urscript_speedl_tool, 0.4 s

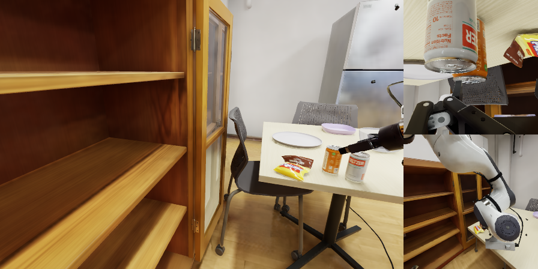R 512 262 645, -38 57 72, -88 0 -47, 87. Camera 385, 0 30 95, 100 0 0

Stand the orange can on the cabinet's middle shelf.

speedl(in_tool([-0.017, -0.035, -0.003, -0.12, 0.12, -0.09]), a=5)
rq_move(0)
